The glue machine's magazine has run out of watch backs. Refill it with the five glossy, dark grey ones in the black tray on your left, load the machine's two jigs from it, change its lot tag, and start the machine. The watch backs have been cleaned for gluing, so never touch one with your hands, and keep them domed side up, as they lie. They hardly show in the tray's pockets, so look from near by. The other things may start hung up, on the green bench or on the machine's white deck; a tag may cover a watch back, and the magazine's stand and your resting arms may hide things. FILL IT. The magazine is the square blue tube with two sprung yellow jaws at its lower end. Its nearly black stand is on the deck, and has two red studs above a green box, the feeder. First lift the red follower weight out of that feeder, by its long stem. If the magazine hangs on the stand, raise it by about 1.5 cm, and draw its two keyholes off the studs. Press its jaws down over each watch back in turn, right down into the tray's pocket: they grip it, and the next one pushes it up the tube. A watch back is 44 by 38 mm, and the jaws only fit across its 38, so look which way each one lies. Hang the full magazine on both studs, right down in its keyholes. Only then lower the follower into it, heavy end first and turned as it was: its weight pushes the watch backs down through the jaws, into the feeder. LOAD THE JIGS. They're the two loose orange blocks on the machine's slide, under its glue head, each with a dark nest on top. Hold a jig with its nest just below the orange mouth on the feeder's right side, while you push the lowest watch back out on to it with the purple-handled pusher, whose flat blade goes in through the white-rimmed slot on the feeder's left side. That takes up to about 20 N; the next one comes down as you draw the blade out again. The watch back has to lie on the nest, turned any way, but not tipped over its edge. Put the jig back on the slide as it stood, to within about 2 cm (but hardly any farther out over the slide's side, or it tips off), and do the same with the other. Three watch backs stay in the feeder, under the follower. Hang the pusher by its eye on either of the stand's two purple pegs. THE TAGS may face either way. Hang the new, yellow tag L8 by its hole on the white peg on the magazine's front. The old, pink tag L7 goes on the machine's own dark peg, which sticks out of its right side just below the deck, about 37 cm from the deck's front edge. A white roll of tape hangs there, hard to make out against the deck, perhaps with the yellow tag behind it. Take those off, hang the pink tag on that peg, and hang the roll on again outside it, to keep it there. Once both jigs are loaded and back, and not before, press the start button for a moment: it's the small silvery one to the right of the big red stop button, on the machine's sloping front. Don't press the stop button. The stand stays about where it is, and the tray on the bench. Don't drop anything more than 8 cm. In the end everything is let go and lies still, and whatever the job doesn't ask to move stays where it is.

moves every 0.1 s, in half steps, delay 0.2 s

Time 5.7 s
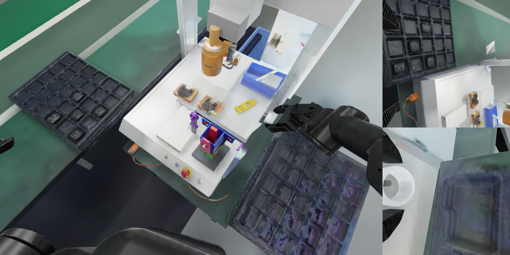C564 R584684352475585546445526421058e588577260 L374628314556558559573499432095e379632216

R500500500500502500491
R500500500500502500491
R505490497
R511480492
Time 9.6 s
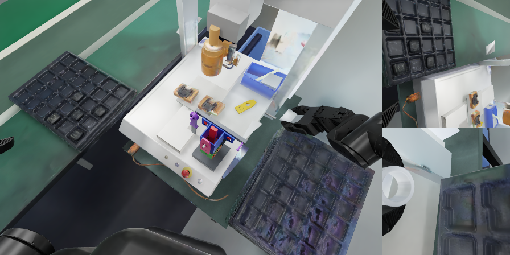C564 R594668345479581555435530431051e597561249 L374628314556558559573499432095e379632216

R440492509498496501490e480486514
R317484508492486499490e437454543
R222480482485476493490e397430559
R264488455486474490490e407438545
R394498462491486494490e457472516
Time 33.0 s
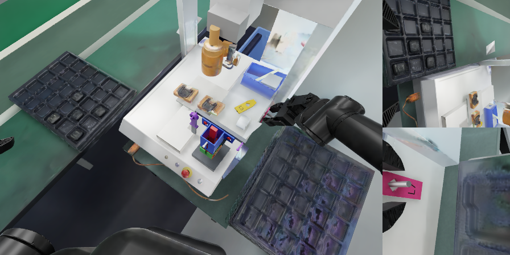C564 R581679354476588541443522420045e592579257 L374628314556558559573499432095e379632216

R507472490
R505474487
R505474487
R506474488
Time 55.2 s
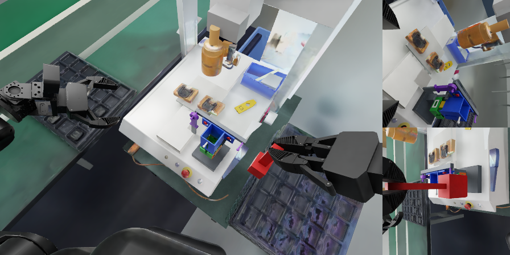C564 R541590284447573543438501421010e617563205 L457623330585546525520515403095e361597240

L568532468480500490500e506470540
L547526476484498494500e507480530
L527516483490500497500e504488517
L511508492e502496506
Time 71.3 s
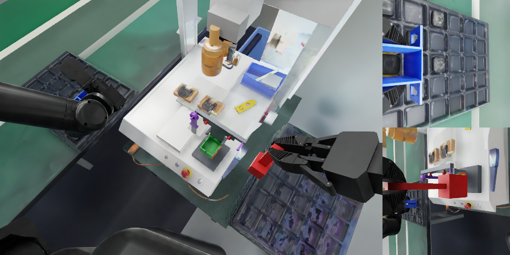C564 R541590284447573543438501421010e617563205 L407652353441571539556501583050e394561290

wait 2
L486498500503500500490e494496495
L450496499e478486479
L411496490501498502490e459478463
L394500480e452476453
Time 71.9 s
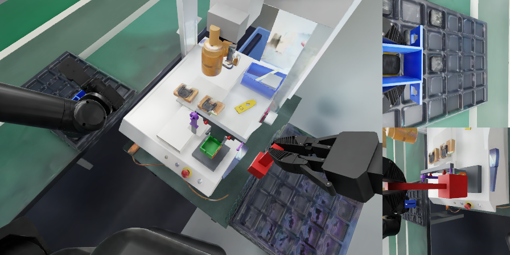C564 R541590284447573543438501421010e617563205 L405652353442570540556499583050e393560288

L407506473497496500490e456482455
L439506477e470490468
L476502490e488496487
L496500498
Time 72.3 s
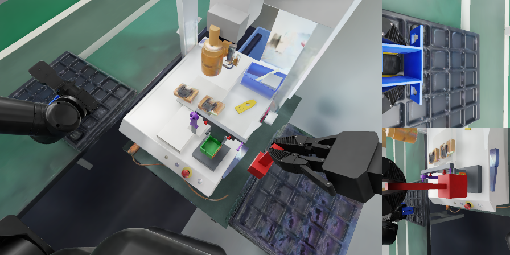C564 R541590284447573543438501421010e617563205 L387652350441570539555500584050e385556281

hold
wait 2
L500506500
L500512500
L500514500
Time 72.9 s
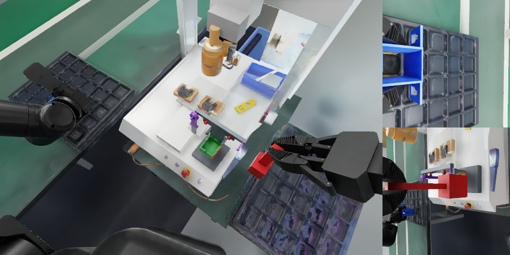C564 R541590284447573543438501421010e617563205 L385653349441571539555500584050e384556279

L500514503
L500514503e492522503
L500512503e491524501
L497514500
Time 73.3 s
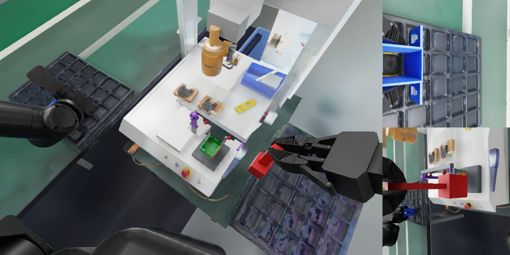C564 R541590284447573543438501421010e617563205 L385655349441571539555500584050e384558280

L498514501
L498516501
L498516501
L499510498
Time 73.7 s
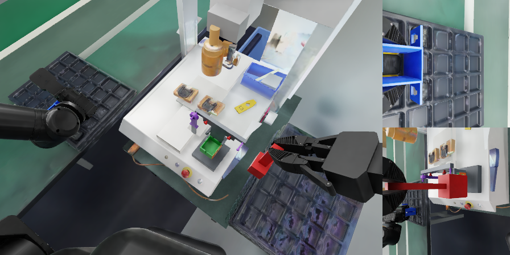C564 R541590284447573543438501421010e617563205 L385658349441571539555500584050e383561281

L498508494
L497508492
L499508491
L497510490496498501490
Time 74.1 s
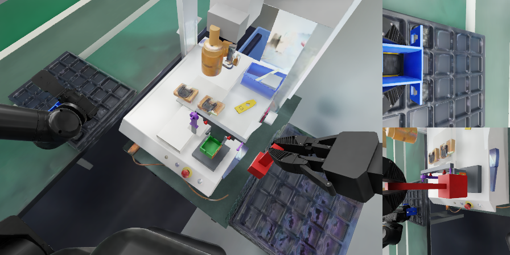C564 R541590284447573543438501421010e617563205 L385659349441570539555500584050e383562281

L497512490
L498514487
L497512485
L497514485493500500490
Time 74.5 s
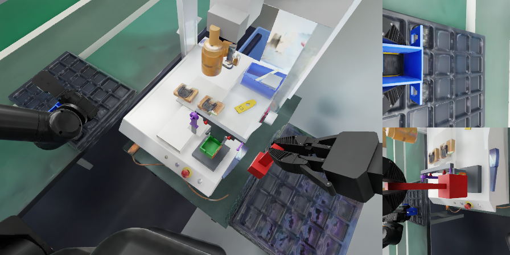C564 R541590284447573543438501421010e617563205 L385660349440570539554499584050e383562282

L497516482493500500490
L496518481493500500490
L495520479493498500490
L495518479493498500490
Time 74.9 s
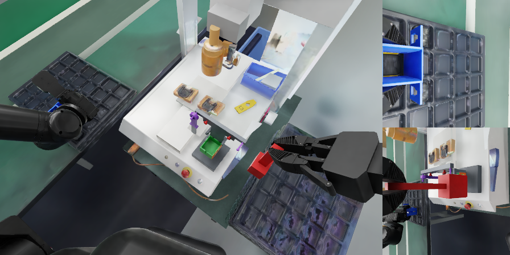C564 R541590284447573543438501421010e617563205 L385660349440570539555500584050e383562282

L497518478493498500490
L497512485494500499490
L499506491497500500490
L499508491
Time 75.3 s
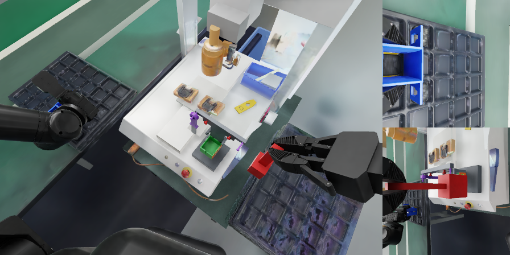C564 R541590284447573543438501421010e617563205 L385660349440570539555500584050e383562282

L499510491
L499508491
L499508491
L499508491
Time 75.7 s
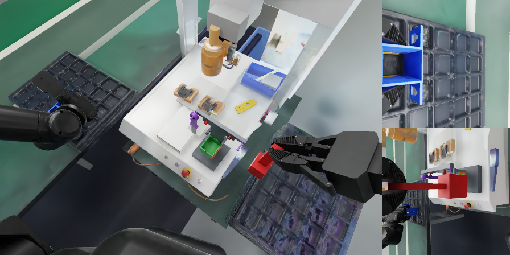C564 R541590284447573543438501421010e617563205 L385660349441570539555499584050e383562281

L499508491
L499508491
L499508491
L499508491
L499508491
L499508491
L499508491
L499508491
L499504496
L501498502500500500490
L501486502
L500476500
L500468500
L500470500
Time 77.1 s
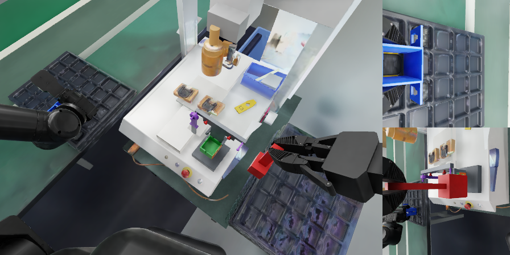C564 R541590284447573543438501421010e617563205 L385658349441570539555500584050e383561281

L500472500
L500484500
L499494498
hold
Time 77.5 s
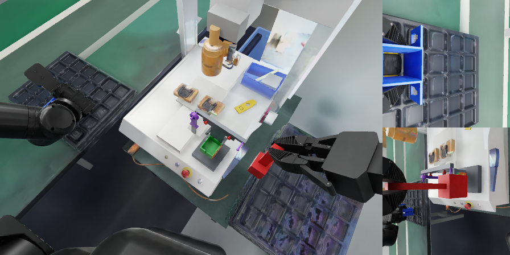C564 R541590284447573543438501421010e617563205 L385653349441570540555499584050e382558279

hold
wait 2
L500500503e501500502
L496498515504506502490e503496500
L493492532511516505490e502492499
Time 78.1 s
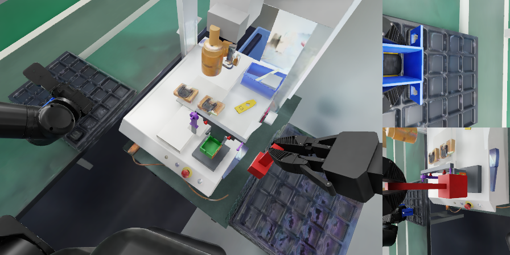C564 R541590284447573543438501421010e617563205 L385652349441570539555500584050e382557278

L487486541514524510490e502488496
L488482548517532513490e502486496
L490480551517538513490e503482493
L490480549517544513490e503478490
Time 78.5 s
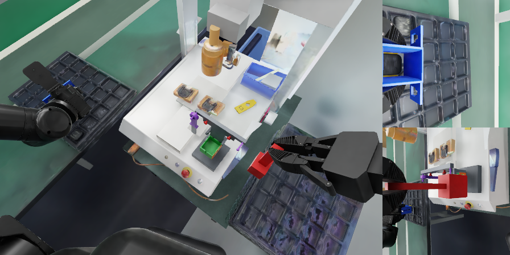C564 R541590284447573543438501421010e617563205 L384651356445564553566496575050e382556278

L497476544516548516490e503476490
L502480530512552516490e503474488
L510486517508556514490e504472485
L512490499503556515490e503470483
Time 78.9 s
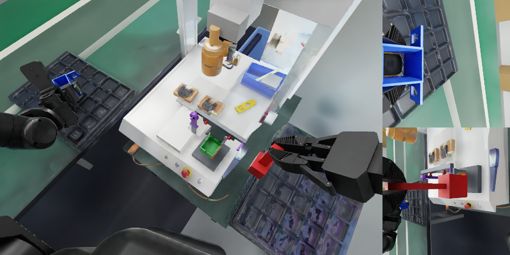C564 R541590284447573543438501421010e617563205 L385647366462552576588495547050e383552276

L514498478498558514490e503468480
L513506459494556512490e502468479
L506512439488552511490e501470477
L504518423484550509490e503470476
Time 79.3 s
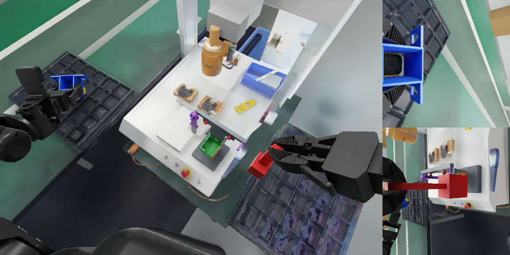C564 R541590284447573543438501421010e617563205 L391645366491549587600501509050e383546273

L497518414483546507490e503472476
L493518407480540507490e504474478
L490516407481534504490e504476478
L490512414482528503490e503480480
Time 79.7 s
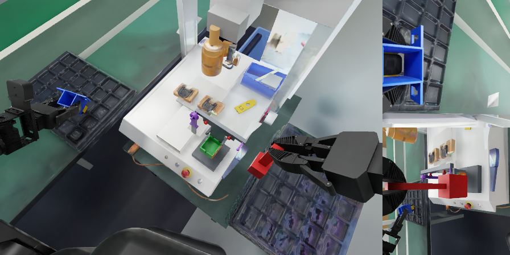C564 R541590284447573543438501421010e617563205 L394650348524560577594505467050e384540268

L488508428484520502490e503482483
L489504447488514501490e502486486
L491502467494508502490e501492492
L493500487e502496496
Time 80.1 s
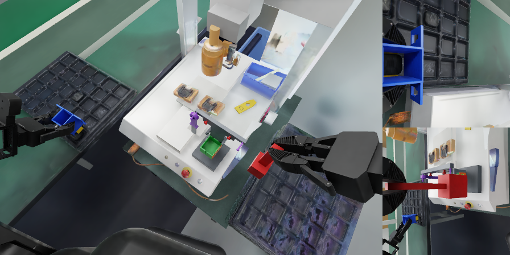C564 R541590284447573543438501421010e617563205 L393653331537569563586500449050e384536265

L497496500
L500496503
hold
hold
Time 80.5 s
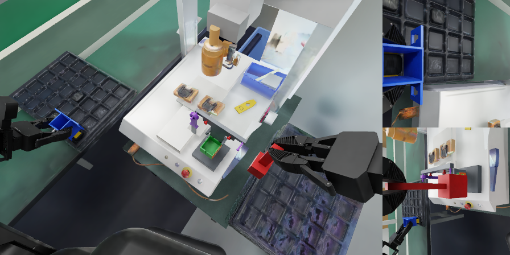C564 R541590284447573543438501421010e617563205 L393653328538570560585500447050e384536264

hold
L498504501
L498508501
L497512500
L498512501
L498512501
L501512502
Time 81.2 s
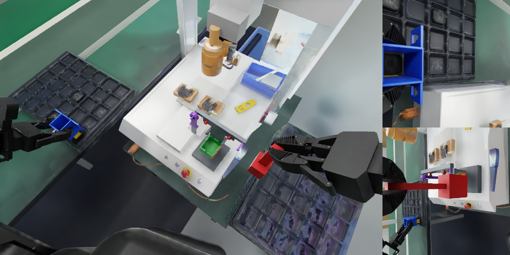C564 R541590284447573543438501421010e617563205 L392655328537570560585500447050e383537264

L501514502
L503514500
L502514499
L502516499
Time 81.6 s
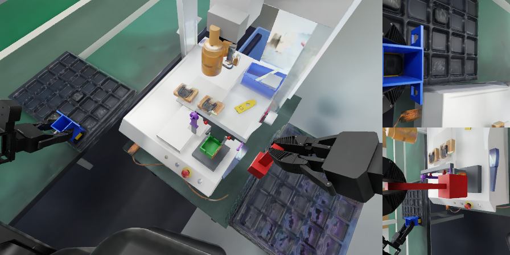C564 R541590284447573543438501421010e617563205 L392657328537570561585500447050e382539265

L499516496
L497514492497498500490
L496510491
L497510490
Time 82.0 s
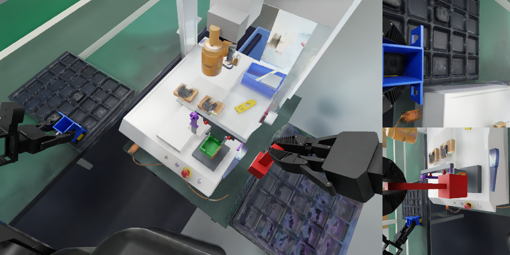C564 R541590284447573543438501421010e617563205 L392659328538570561585500447050e381541265

L498512487496500501490
L497514485
L497512485
L497514485494498499490
L496516483493498500490
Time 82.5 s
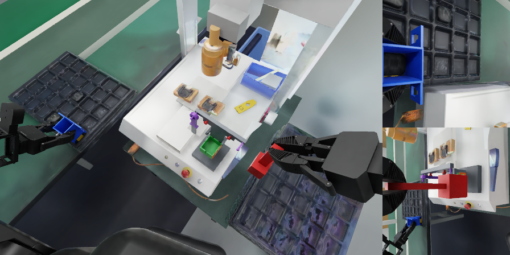C564 R541590284447573543438501421010e617563205 L392660327538570561585500448050e380542266

L496518481493498500490
L497520478493498500490
L497520478493498500490
L498518480493500500490
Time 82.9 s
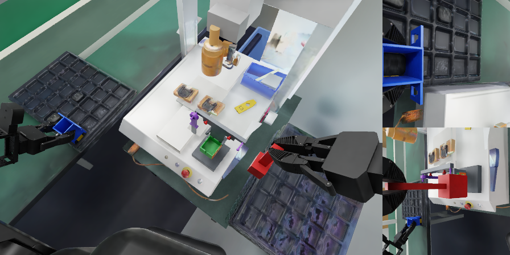C564 R541590284447573543438501421010e617563205 L392660327538570561585499448050e381541266

L498518480493500500490
L498512487496500501490
L500506493
L500508493
L499508491
L500508490
L500508490
L499508491
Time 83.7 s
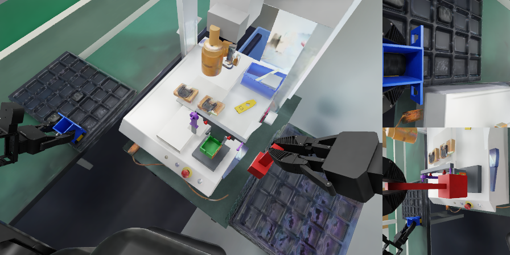C564 R541590284447573543438501421010e617563205 L392660327537571560585499448050e381541265

L499508491
L499508491
L500508493
L500508493
L500508493
L500508493
L500508493
L500508493
L502502499500500500490
L502496506503502500490
L503484505
L502472503
L501464504
L499464506
L502468506
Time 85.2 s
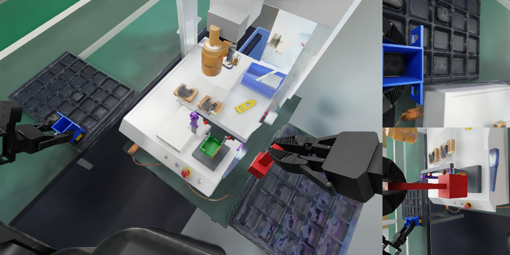C564 R541590284447573543438501421010e617563205 L392657327538571560585499447050e382539265

L502480506
L501490504
L501494504
L501494504
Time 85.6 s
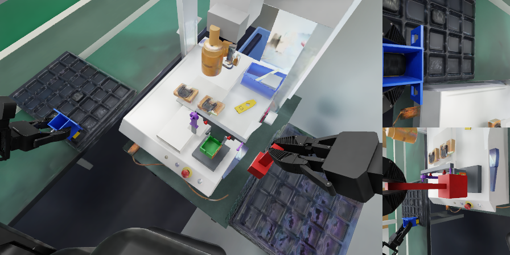C564 R541590284447573543438501421010e617563205 L392653327538571560585499447050e384535263

L502494506
L502494506
L502496503
L502496503
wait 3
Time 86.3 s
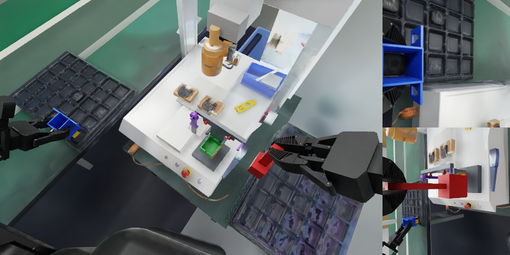C564 R541590284447573543438501421010e617563205 L392652328538570560585500447050e384535264

L473498517500498500490e500506507
L422490549501496502490e502516523
L407486559e503520528
L449492532e502512516
L487502507
L498504497
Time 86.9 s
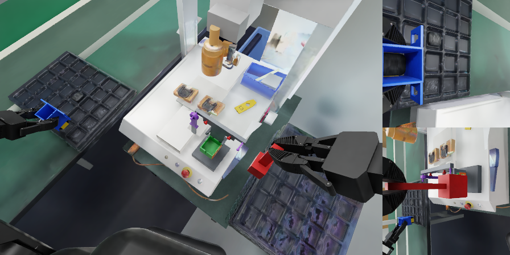C564 R541590284447573543438501421010e617563205 L380650336536570562586500449050e385537267

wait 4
L488504504e500506507
L465510520e501522526
L442512539499500498490e504542544
L434514545497504500490e506554553
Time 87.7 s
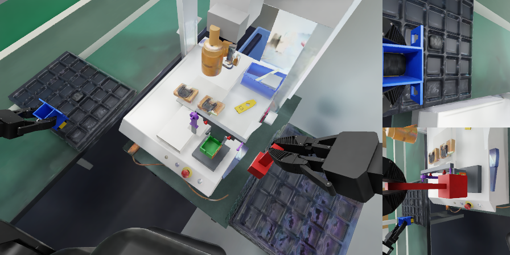C564 R541590284447573543438501421010e617563205 L377650337536570561586500449050e385539269

L441512542501508502490e505554545
L464508528501506502490e502540530
L485506510e501518512
L498502504
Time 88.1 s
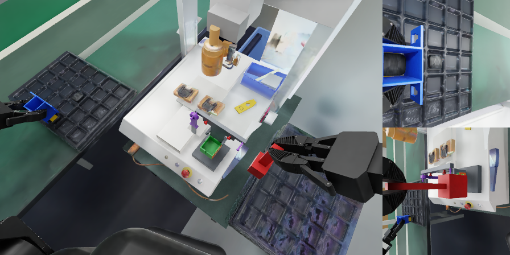C564 R541590284447573543438501421010e617563205 L366652344539570560585499447050e385548276

hold
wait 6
L500504500500502500490
L503510500500504500490
L503512500500506500490
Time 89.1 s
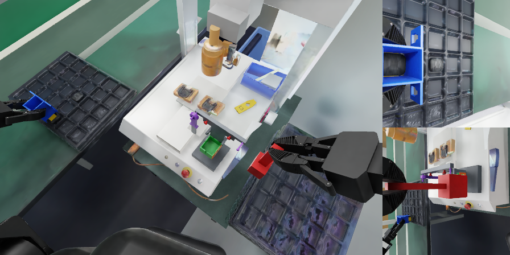C564 R541590284447573543438501421010e617563205 L365653346539570560584499446050e385550278

L503510500
L500512500
L502512499
L501514502
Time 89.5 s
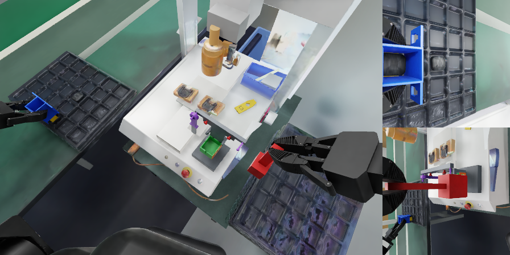C564 R541590284447573543438501421010e617563205 L365655345541570558583499444050e384552278

L501512502
L501514502
L502514499
L501514494
